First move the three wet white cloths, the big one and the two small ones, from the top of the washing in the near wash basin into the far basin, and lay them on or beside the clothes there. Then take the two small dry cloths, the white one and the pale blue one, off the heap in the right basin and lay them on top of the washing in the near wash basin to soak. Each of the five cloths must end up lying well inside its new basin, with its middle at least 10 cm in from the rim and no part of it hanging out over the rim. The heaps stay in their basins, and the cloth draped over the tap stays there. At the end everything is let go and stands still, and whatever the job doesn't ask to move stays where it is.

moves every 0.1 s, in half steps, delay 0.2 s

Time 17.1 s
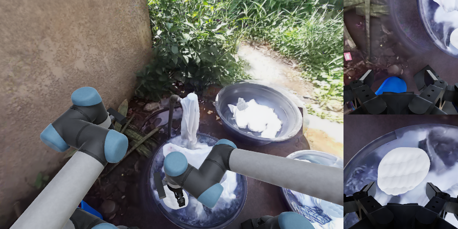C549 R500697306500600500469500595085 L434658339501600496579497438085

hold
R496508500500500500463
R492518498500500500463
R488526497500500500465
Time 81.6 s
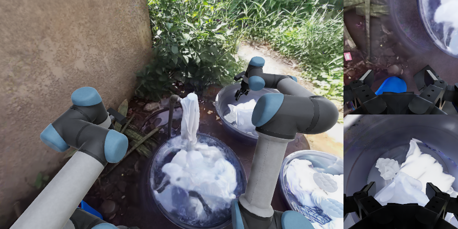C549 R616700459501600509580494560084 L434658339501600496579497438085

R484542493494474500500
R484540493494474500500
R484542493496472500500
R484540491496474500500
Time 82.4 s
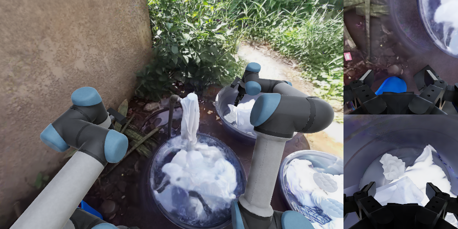C549 R613710457499600506556495582084 L434658339501600496579497438085

R486536491496478500500
R486536493496478500500
R488534493496482500500
R488530493496482500500
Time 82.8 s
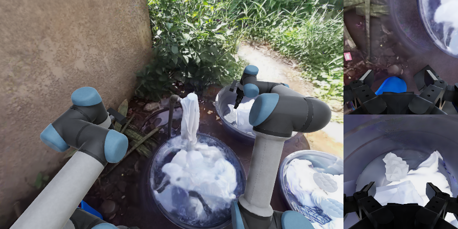C549 R611714456499600504544496590084 L434658339501600496579497438085

R488530491496484500500
R488528493496484500500
R488528493496488500500
R488526493496488500500
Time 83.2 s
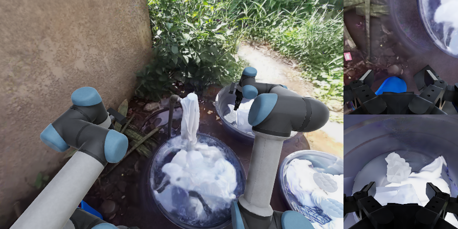C549 R610716456499600504535497594084 L434658339501600496579497438085

R490524493496490500500
R492522496498490500500
R492522496498492500500
R490522495498492500500
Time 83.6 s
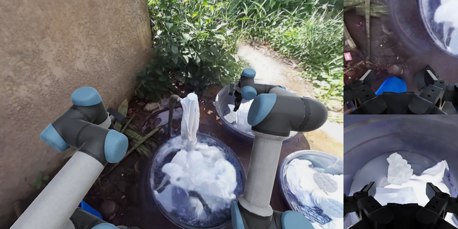C549 R610718455499600503529498596084 L434658339501600496579497438085

R490522493496492500500
R490522493496492500500
R492522494496494500500
R492520496496494500500
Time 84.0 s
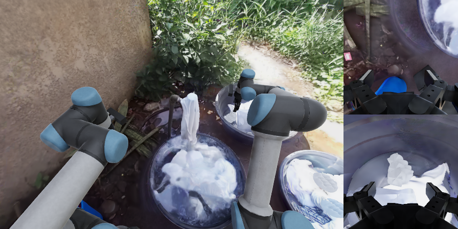C549 R609719455499600503525498597084 L434658339501600496579497438085

R492520496498494500500
R492520496498494500500
R492520494498494500500
R492518496496494500500
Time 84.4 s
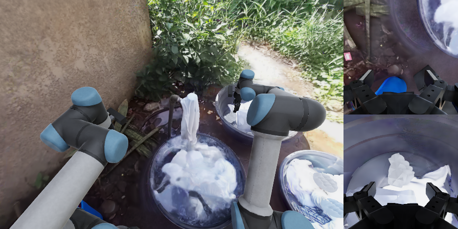C549 R609721455499600502522498598084 L434658339501600496579497438085

R492518496496494500500
R492518496498494500500
R492518496498494500500
R490518495498494500500
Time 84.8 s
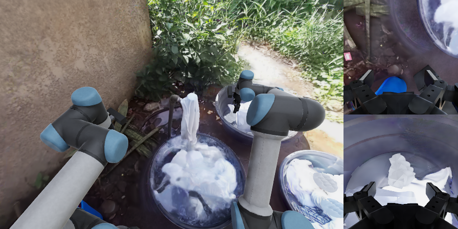C549 R609722455499600502519498598084 L434658339501600496579497438085

R492514496
R492512496
R494512496
R494512496
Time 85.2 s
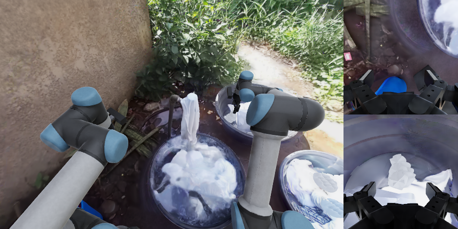C549 R608722455499600502516498599084 L434658339501600496579497438085

R494512496
R496508498
R498506498
R500504498
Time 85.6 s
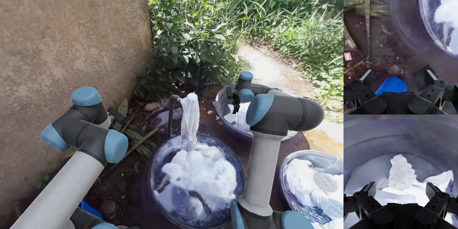C549 R608723454499600501516499599084 L434658339501600496579497438085

hold
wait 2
R500512500500492500500
R500522500498484500500
R500530500498480500500
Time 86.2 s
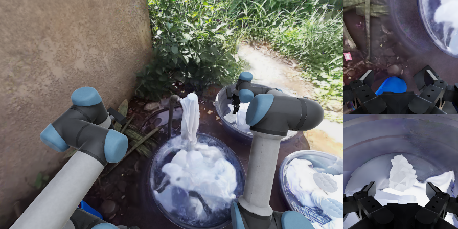C549 R607724454499600501515499599084 L434658339501600496579497438085

R502530500498480500500
R502530502500480500500
R502530500500480500500
R502526500500488500500
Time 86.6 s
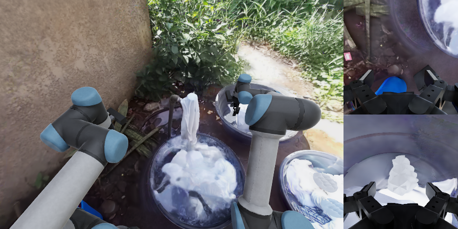C549 R608730454499600500502500600084 L434658339501600496579497438085

R502524500
R502522500
R502522500
R502514500
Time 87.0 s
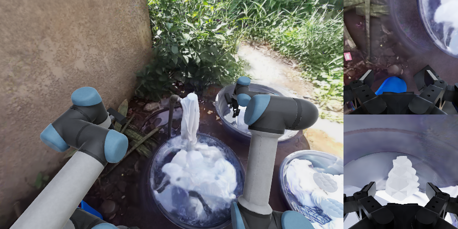C549 R608734454499600500496500600084 L434658339501600496579497438085

R502514500
R502514500
R502514500
R500514500
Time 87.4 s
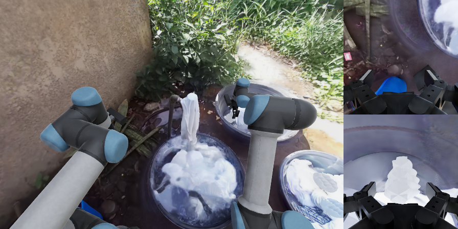C549 R608737454499600500496500600084 L434658339501600496579497438085

R500514498
R502514498
R502510498
R502510500
